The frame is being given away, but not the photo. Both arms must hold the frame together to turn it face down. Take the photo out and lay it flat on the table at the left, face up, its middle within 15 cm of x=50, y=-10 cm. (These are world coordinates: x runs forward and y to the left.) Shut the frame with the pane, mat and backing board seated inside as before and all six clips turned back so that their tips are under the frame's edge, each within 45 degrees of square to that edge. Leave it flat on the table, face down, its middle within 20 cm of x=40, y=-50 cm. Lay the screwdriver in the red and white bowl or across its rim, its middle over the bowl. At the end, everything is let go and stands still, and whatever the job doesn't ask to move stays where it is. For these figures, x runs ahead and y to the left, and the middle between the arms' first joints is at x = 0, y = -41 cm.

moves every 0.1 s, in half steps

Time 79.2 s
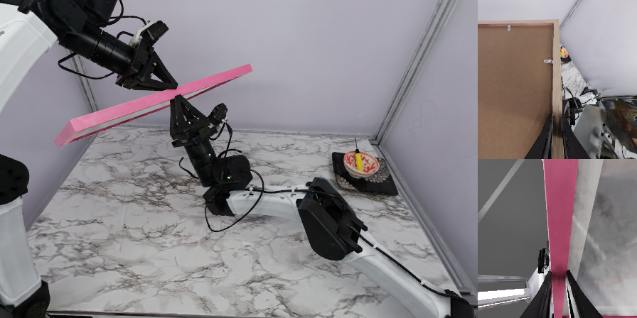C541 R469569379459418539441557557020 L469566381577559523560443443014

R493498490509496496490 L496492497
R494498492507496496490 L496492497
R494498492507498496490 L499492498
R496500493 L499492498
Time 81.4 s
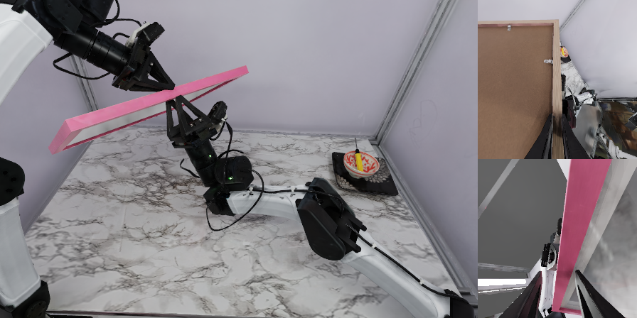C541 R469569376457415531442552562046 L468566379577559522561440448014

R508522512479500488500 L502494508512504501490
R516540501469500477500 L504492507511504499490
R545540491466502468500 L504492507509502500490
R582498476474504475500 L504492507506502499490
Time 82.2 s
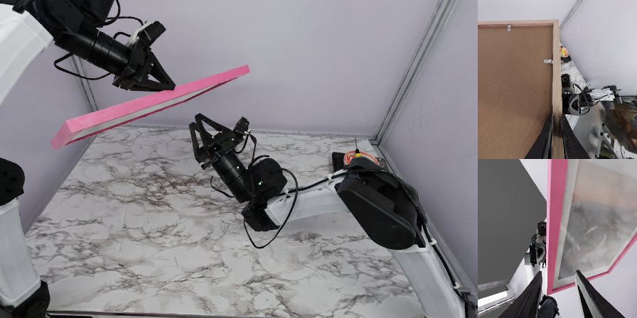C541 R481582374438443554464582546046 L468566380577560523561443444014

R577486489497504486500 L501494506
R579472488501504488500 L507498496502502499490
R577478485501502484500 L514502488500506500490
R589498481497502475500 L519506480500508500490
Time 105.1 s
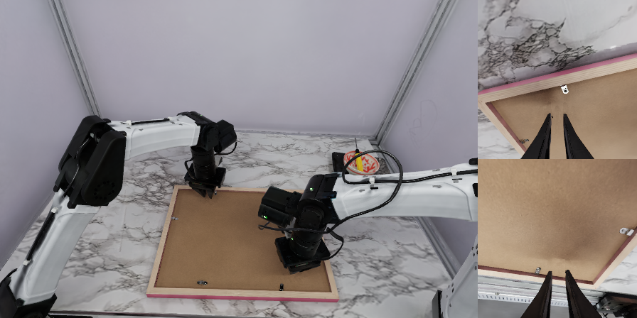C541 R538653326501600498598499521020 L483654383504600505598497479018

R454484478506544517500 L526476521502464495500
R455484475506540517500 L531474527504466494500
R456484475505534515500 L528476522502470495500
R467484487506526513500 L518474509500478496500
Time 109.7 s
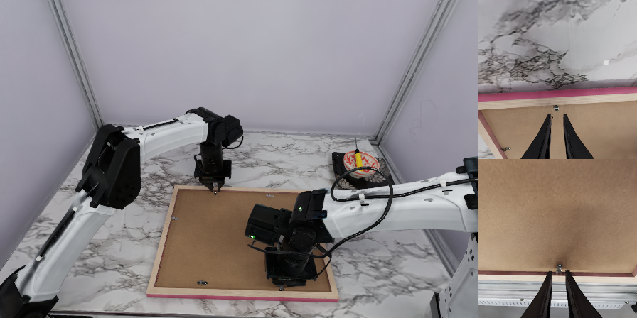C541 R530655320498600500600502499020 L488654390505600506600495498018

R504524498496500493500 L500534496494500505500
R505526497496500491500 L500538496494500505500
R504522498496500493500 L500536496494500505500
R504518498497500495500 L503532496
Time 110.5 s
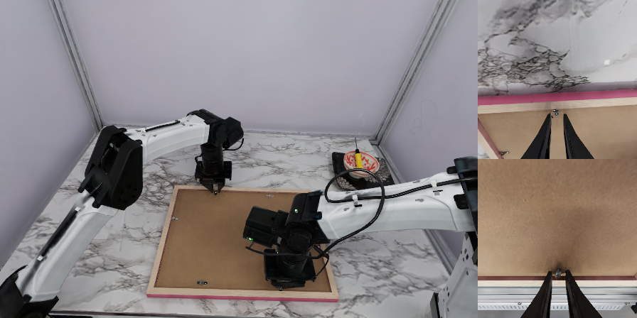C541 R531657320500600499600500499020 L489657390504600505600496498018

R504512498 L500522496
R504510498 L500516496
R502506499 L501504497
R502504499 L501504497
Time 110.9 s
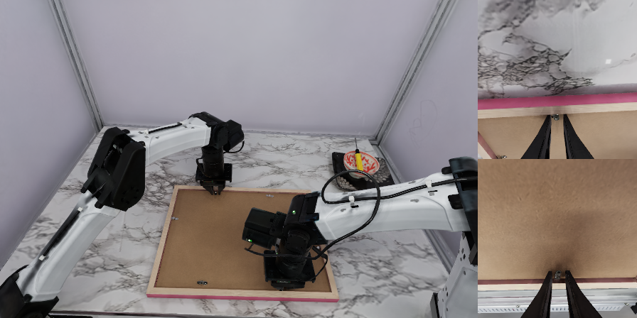C541 R531658320501600499600499499020 L489658390504600504600496498018

R502504499 L501504497
R502504499 L499504498
L499504498
R502504499 L499504498
L499504498
L499504498
L499504498
L499504498
L499504498
R502504499499502498481 L499504498500500500481
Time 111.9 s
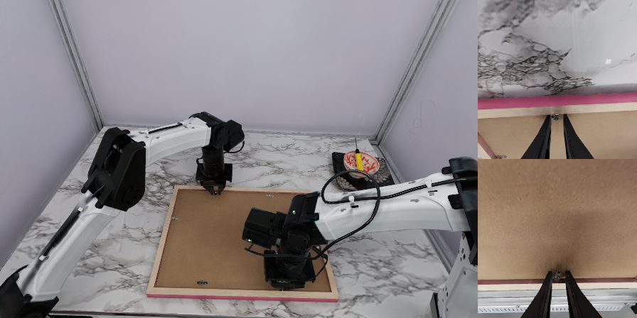C541 R531658320501600499600499499015 L489658390503600505600497498014

R502504499499502498481 L499504498500500500481
R504502500501502497491 L499504498500500500491
R504502498499500498494 L499504498500500500493
R504502498499500498494 L499504498500500500493
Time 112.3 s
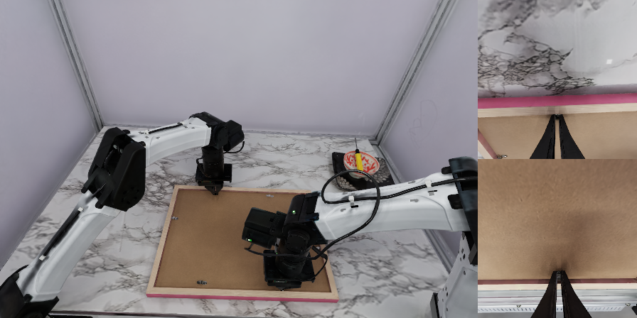C541 R531658320501600499600499499007 L488658390503600505600497499007

R504502498499500498494 L499504498500500500493
R504502498 L499504498
R504502498 L499504498
R504502498 L499504498
R504502498 L499504498
R504502498 L499504498
R504502498 L499504498
R504502498 L499504498
L499504498
L499504498
L499504498
L499504498
L499504498
L499504498
R502502499499454498494 L499504498501546502493
R502502499500406500494 L499504498503594505493
R502502499500364500494 L499504498505636506493
R500502500500340500494 L499502498506662508493
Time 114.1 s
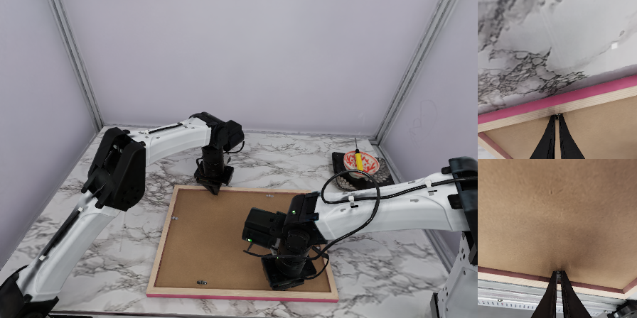C541 R531658320501600499594499534007 L488658390503600504593499464007

R502502499499326498494 L499504498507672510493
R502502499499324498494 L497504499507678510493
R501502497499322498494 L496504497507680510493
R499502498498320501494 L497504499507682510493
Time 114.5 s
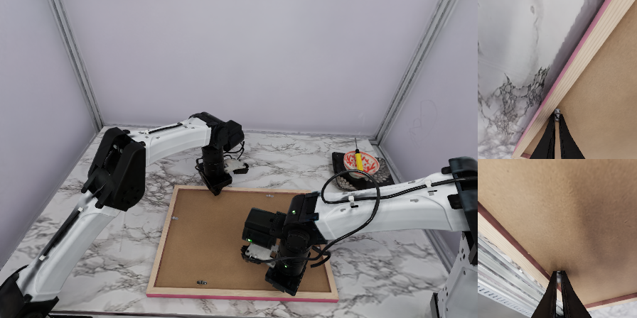C541 R531658320502600500541500591007 L489658390504600504541502409007

R499502498498366501494 L497504499506636508493
R499502498498414501494 L496504500505592506493
R501502497499454498514 L496504500504554505514
R501502497499476498509 L496504500502532504508
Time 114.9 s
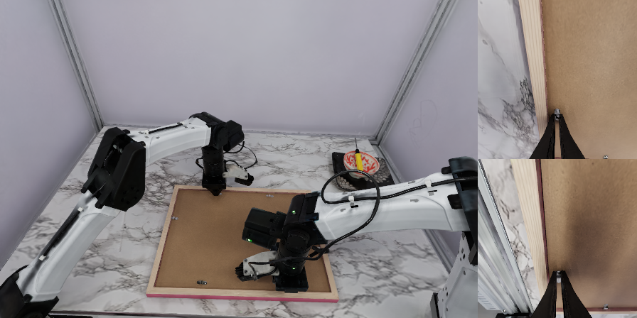C541 R531658321502600500500500600013 L489658390504600504500504400012

R500502496499486498508 L496504502502520504507
R499502494497492499500 L496504500499514503500
R499502494498494501500 L494504501501510502500
R500502496 L495504503501506502500
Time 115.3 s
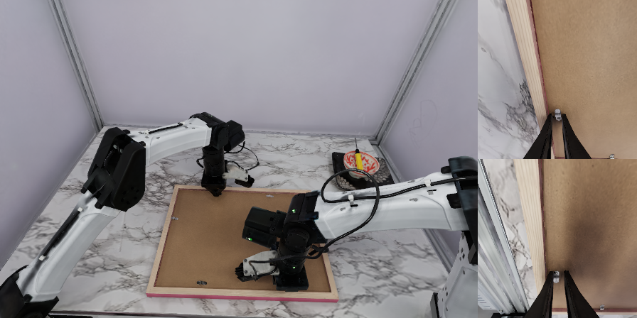C541 R531658321501600500497500600016 L489658390504600504493505400015

R500502496 L495504503
R498462496 L495464503505500497500
R496422497 L497424504512500492500
R495410498 L497412504513500489500
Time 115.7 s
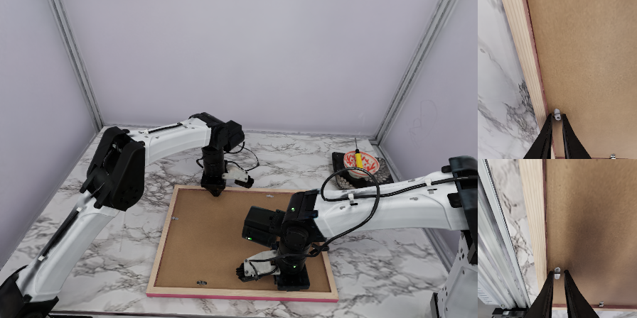C541 R532656321504600499497501600016 L489658389504600504491505400015

R488404499 L499400507514498488500
R517432516503498505500 L481408494514496488500
R544454534504500509500 L458424474511494490500
R560466553506502513500 L440442458508492494500
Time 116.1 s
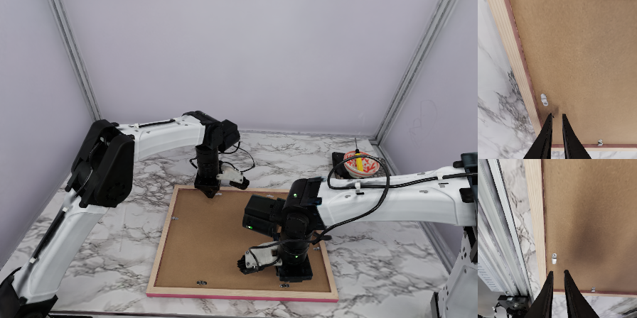C541 R535651323506600498497502600016 L483655383502600502491502400015

R548468548507502514500 L461442479513492489500
R537472549511498517500 L467448492516490488500
R530476552514496520500 L462456490516490488500
R542482559514496520500 L446464475513488489500
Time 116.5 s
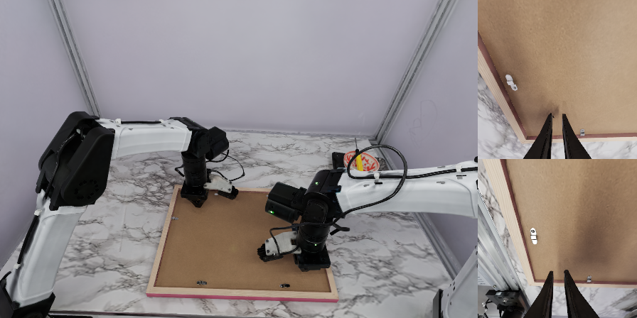C541 R546652329506600498501502600016 L475656374501600501491501400015

R529478555514498520500 L459458489513488489500
R523476556515496522504 L467454496516488488504
R516476550517494521500 L473458500516488488500
R519478548516496519500 L467466492513488489500
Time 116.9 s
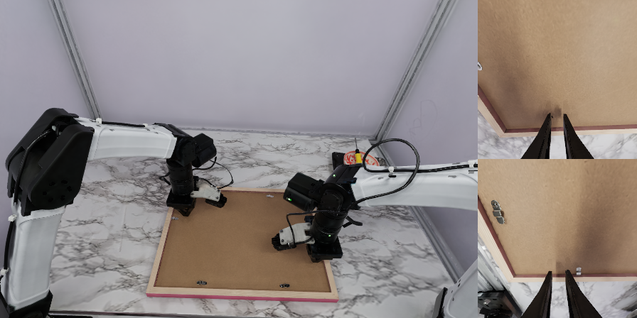C541 R553654336503600500503500600020 L468656368500600500493500400018

R517476548515496517500 L469464495511488490500
R510474542515496517500 L478462504513488489500
R503474534514494515500 L484462508513488489500
R498472528514494515500 L490462512513490489500
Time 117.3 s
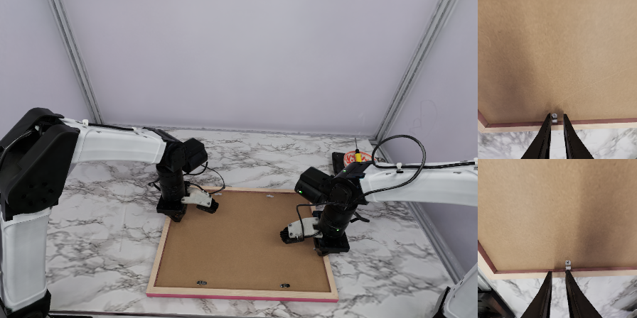C541 R558655341501600501504499600020 L464657364500600500494500400018

R492476524512496514500 L495466516512490492500
R488480521508496512500 L497472517510490493500
R487484520507496510500 L497476517506490495500
R488490517504496507500 L495480516506490495500
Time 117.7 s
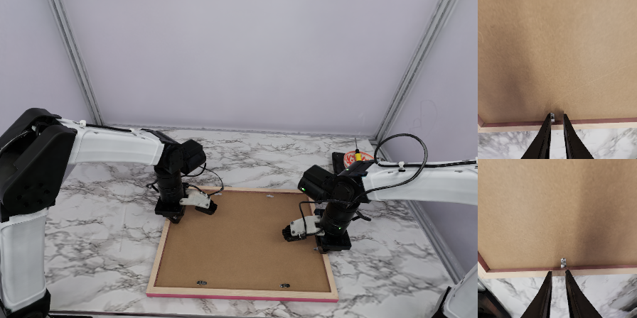C541 R559655342501600502503498600020 L463657363500600500494500400018

R487494515504496507500 L495482516505490497500
R486490516504498507500 L495482518505490497500
R483482515507498510500 L497480517505490496500
R481480516507498510500 L497480517506490495500
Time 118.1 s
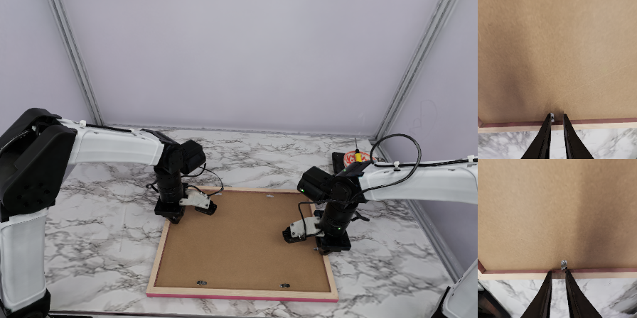C541 R560657342502600500503500600020 L463657363500600500494500400018

R481480516507498510500 L497480517506490495500
R481480516507498510500 L497480517506490495500
R481480516507498510500 L498480519506490495500
R483480515507498510500 L500480518506492495500
R483480515507498510500 L504480513506494495500
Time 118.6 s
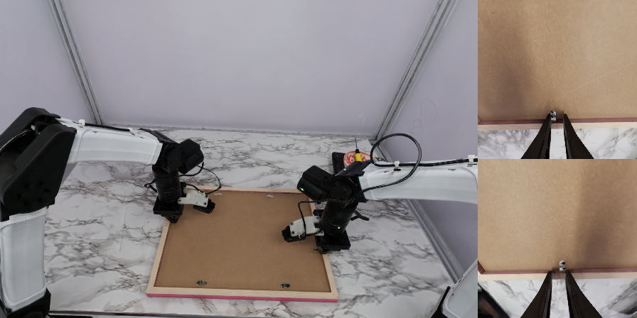C541 R559656343501600501502499600020 L461657364500600500497500400018

R486482512506500508500 L507480510505496496500
R490486507504500505500 L509482509505498497500
R495488503 L508484507
R497492499 L507490505
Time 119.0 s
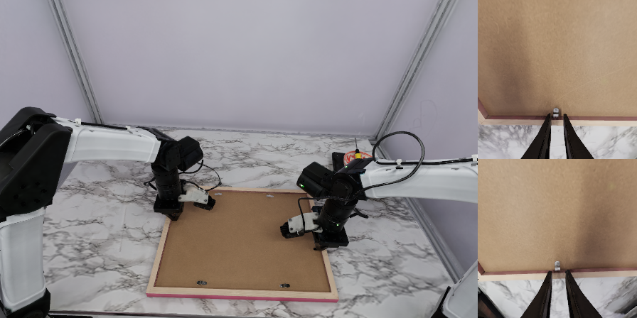C541 R558655344498600503502497600020 L462656365501600502499502400018

R501496497 L504494503
hold
R503502496
R503502496
R504502498
R504502498
R504502498
R503502496
R503502496
R504502498
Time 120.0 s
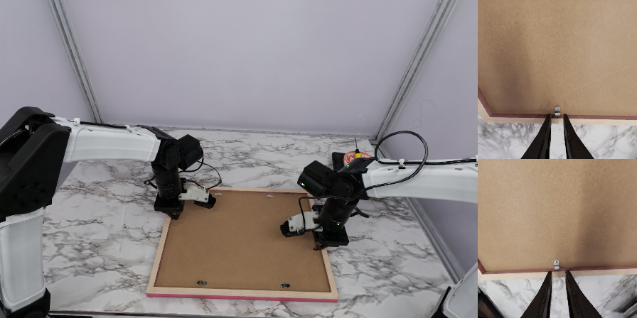C541 R557654345497600504502496600020 L462655366501600503499503400018

hold
R498508496497500499500 L499506498
R496514493496500497500 L497512499496500502500
R493518490496500495500 L496516497
R493520490493500495500 L497518499495500503500
R495522489493498495500 L498522496495502504500
R495520494493498495500 L499524498494502505500
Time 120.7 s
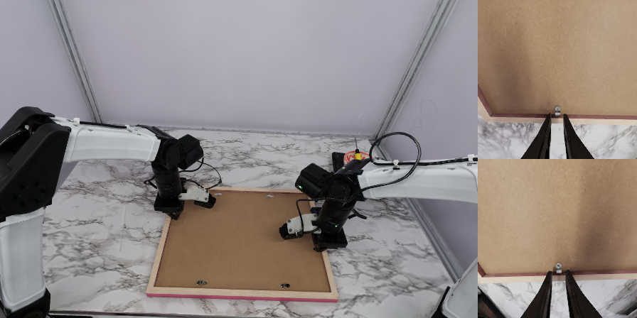C541 R557656344499600502502498600020 L462655366502600503499503400018

R494518496496498495500 L496528497494502505500
R495518498496498495500 L496532497492500506500
R496518495496498495500 L496534495492500506500
R495514498 L497532495494500505500
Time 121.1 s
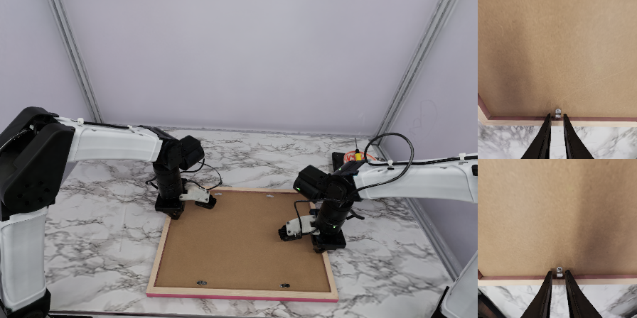C541 R557657344501600500502500600020 L462656366501600502499502400018

R495510498 L496526495494502505500
R493508499 L496522497495502504500
R495508498 L496522497495502503500
R495508498 L498522496495500503500
R495508498 L498520496
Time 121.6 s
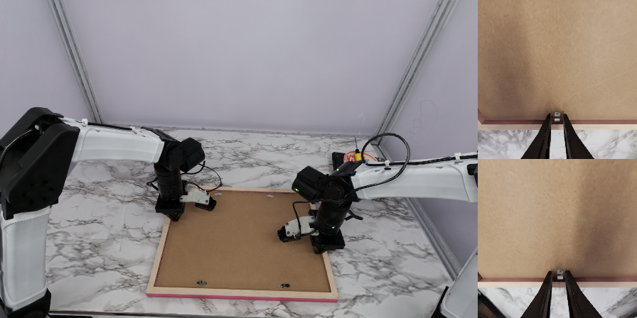C541 R557658344501600499502501600020 L462658365499600500499500400018

R497504499 L499514498
L500506500
L500506500
R501504497 L500506500
L500504500
R501502497 L500504500
R501502497 L499504498
R501502497 L499504498
L499504498
L498504496
L498504496
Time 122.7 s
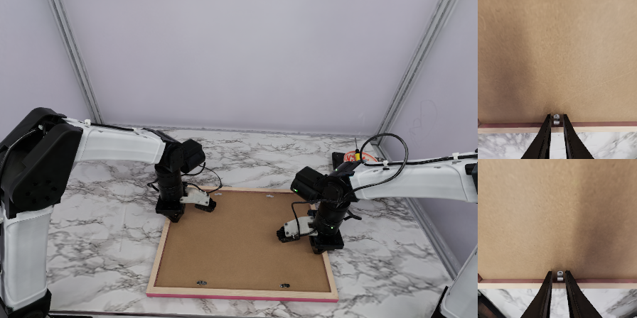C541 R557658344502600499501500600020 L462658365499600499499499400018

R502502499498500501481 L498504496498502501481
R502502499498500501481 L498504496498502501481
R501502497498500501491 L498504496498500501491
R501502497498500501494 L498504496498500501493
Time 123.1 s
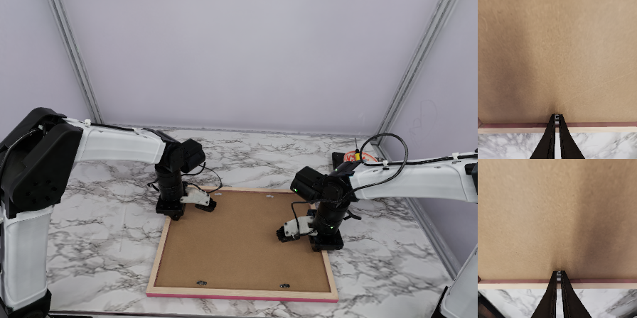C541 R556658344502600500501500600007 L462658366499600500499500400007

R501502497498500501494 L498504496498500501493
R501502497498500501494 L498504496498500501493
R501502497 L498504496
R501502497 L498504496
R503502496 L499504498
R503502496 L499504498
R503502496 L499504498
R503502496 L499504498
R503502496
R501502497 L499504498
R501502497 L499504498
R501502497 L499504498
R501502497 L499504498
R500502496 L499504498
R500502496 L499504498
R500504496 L499504498
R501506497 L499506498
R501506497500548500494 L499506498498452501493
R503506496499594498494 L499506498498406501493
R503506496499636498494 L498506496498362501493
R503504496499660498494 L498506496499336503493
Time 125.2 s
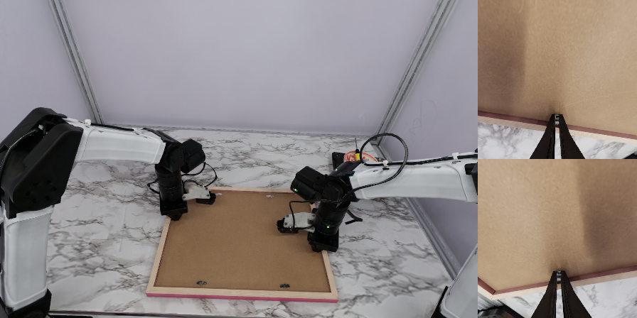C541 R556658344501600499538500593007 L462658365499600499534500406007

R503504496499670498494 L498506496499326503493
R504504498499676498494 L496506497499322503493
R504504498499680498494 L497506499499320503493
R504504498499682498494 L496506497499318503493
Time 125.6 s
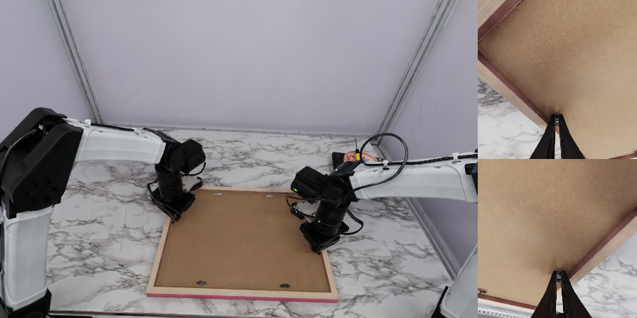C541 R556658344501600499592500539007 L462658365500600499590500457007

R504504498501636497494 L497506499499362503493
R504504498501588497494 L496506500499408503493
R506504499501548497514 L496506500499448503514
R506506499501526497509 L496506500499470503508
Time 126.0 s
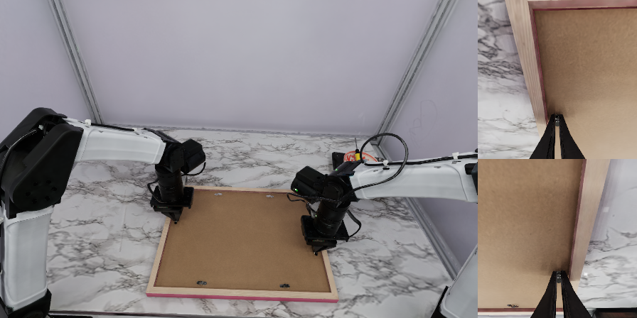C541 R555658344499600498600501498013 L463658365501600499600499499012

R506504499501516497508 L496506500499482503507
R513506500501512493500 L490506498500486504500
R513506500503508492500 L491506500500490504500
R512506501503508492500 L490506498500492504500
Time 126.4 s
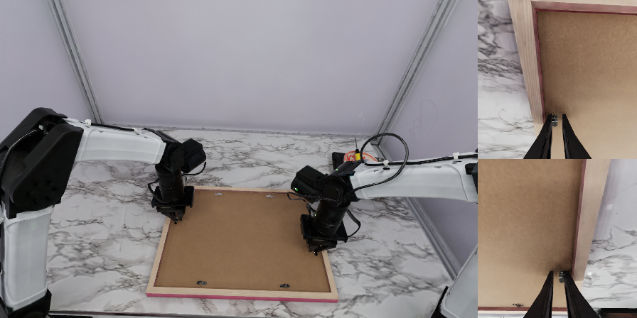C541 R555658344498600498600502494016 L463658365501600499600499502015

R512506501503506492500 L490506498500492504500
R511466504503506492500 L494466501500492504500
R509426505503506492500 L495426503500492504500
R510412506503506492500 L495414503500494504500
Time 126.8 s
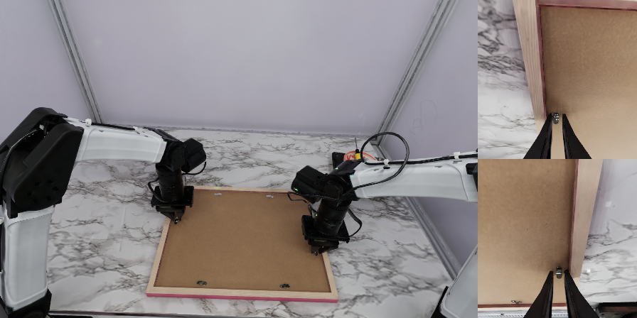C541 R556656342500600494600500494016 L463657365500600497600500503015

R503404516509504496500 L496406506504494503500
R503428519528504498500 L496430502520496499500
R506452513544504499500 L496450495535498498500
R504468513558504500500 L496460497552498497500
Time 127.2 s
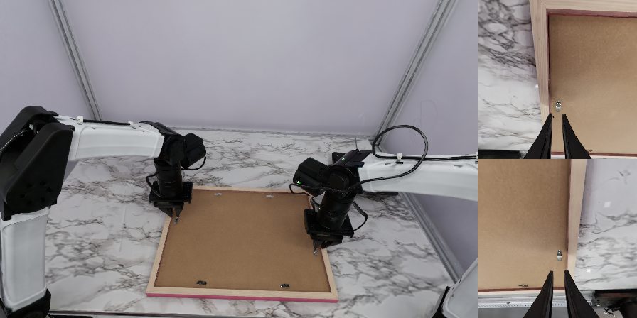C541 R556650340500600498600500494016 L462653363497600500600503503015

R503478519568504502500 L504460509565498492500
R494478538576506505500 L513460527573498489500
R489476550580508508500 L515462539578496486500
R484472554583508510500 L518462545580494485500
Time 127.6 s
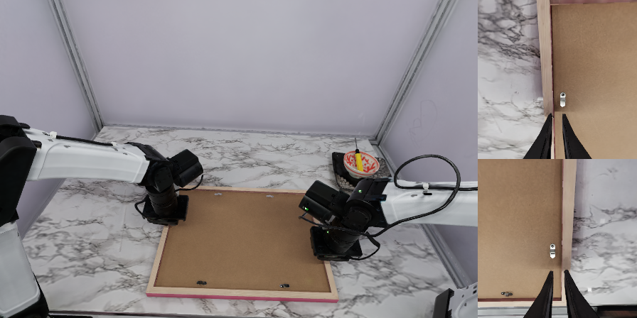C541 R558653336501598519600500498016 L460655359497597522600503498015

R483468557584508512500 L519458544580494485500
R481464556585510514500 L523452547581494483500
R479458557586510516500 L521450548582492480500
R478456555588512519500 L519454544579492479500
